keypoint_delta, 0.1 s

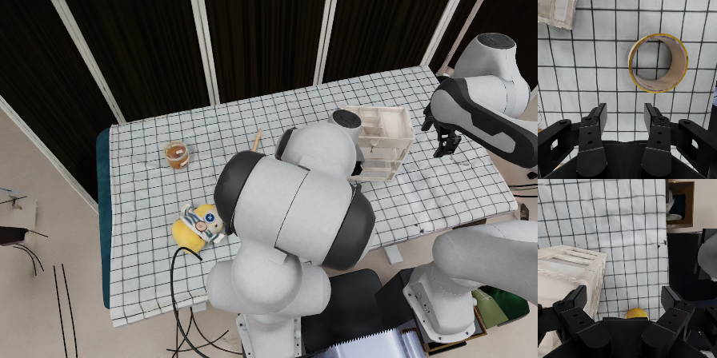R 449 803 596, -1 100 -2, 14 -2 -99, 85. L 158 977 541, -8 100 -3, 24 -1 -97, 42. Camera 1106, 0 86 51, 100 0 0

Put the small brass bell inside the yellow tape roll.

L460482502477498486476497507
